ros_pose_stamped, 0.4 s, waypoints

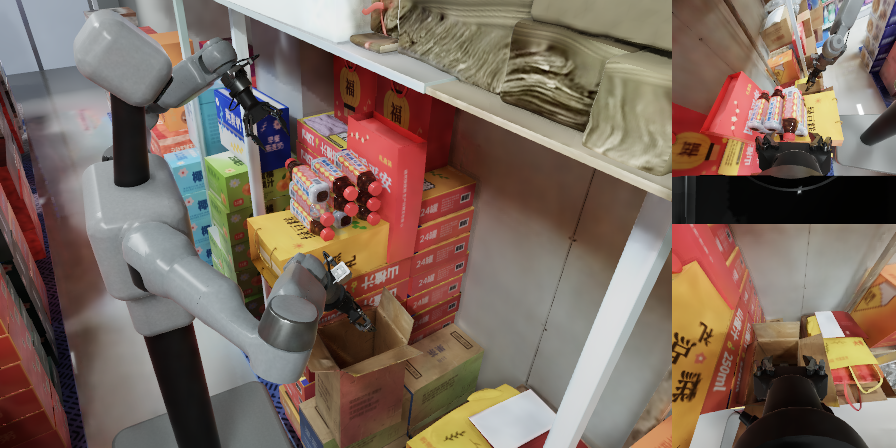R 486 -213 465, 60 8 -79, 3 -100 -8, 75. L 414 237 825, 39 -50 -78, -92 -14 -37, 84. Camera -7 -1054 1428, 36 75 -55, 90 -43 0
right_pose: {position: {x: 0.4859, y: -0.2133, z: 0.4654}, orientation: {x: -0.947, y: -0.003, z: -0.318, w: 0.042}}
right_gripper: {position: 0.0747}
left_pose: {position: {x: 0.4135, y: 0.2373, z: 0.8245}, orientation: {x: 0.681, y: -0.652, z: 0.330, w: 0.048}}
left_gripper: {position: 0.0838}

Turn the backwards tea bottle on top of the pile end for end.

right_pose: {position: {x: 0.4920, y: -0.2016, z: 0.4639}, orientation: {x: -0.957, y: -0.007, z: -0.286, w: 0.044}}
right_gripper: {position: 0.0735}
left_pose: {position: {x: 0.4231, y: 0.2176, z: 0.8284}, orientation: {x: 0.678, y: -0.670, z: 0.300, w: 0.046}}
left_gripper: {position: 0.0837}
